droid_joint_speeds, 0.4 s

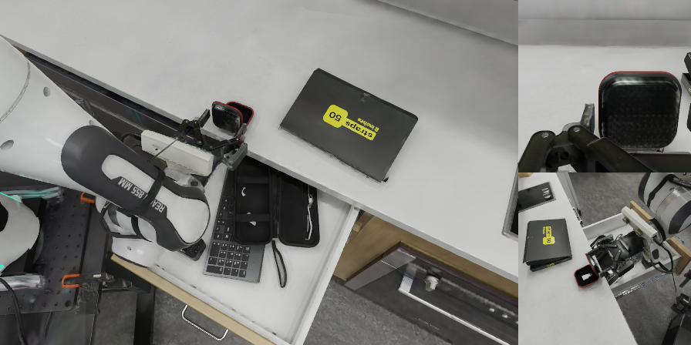R joints -5 23 0 -144 112 100 12, 508 185 53, 48 87 -9, 88 -48 0, 81. Camera 557 -244 658, 2 44 -90, 100 -6 -1

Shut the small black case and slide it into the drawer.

[0.01, 0.00, -0.01, 0.00, 0.00, 0.00, 0.00, 0.00]
